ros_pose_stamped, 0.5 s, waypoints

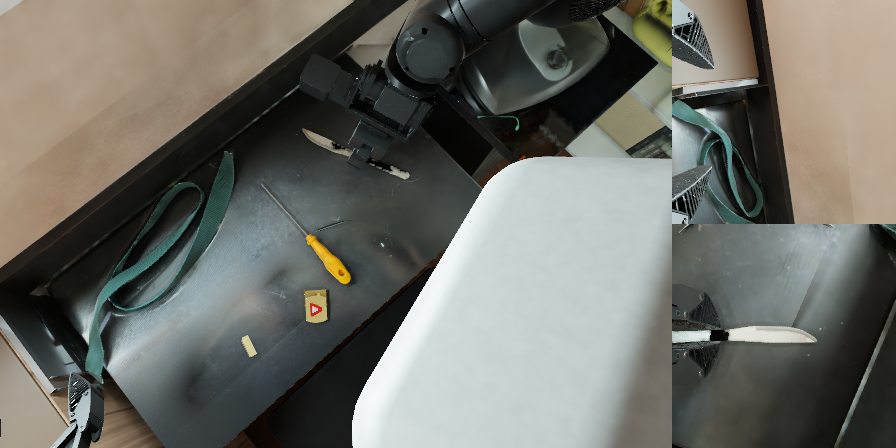R 397 -198 14, 16 7 -98, 40 -92 0, 11. L 373 350 223, 78 -18 -60, -23 -97 0, 92. Camera 166 58 877, 18 -16 -97, -66 -75 0
right_pose: {position: {x: 0.3973, y: -0.1982, z: 0.0139}, orientation: {x: -0.975, y: -0.202, z: -0.087, w: 0.017}}
right_gripper: {position: 0.0114}
left_pose: {position: {x: 0.3729, y: 0.3502, z: 0.2234}, orientation: {x: 0.887, y: -0.105, z: 0.447, w: 0.051}}
left_gripper: {position: 0.0924}

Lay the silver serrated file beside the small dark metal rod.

right_pose: {position: {x: 0.3950, y: -0.1970, z: 0.0291}, orientation: {x: -0.974, y: -0.208, z: -0.085, w: 0.017}}
right_gripper: {position: 0.0010}
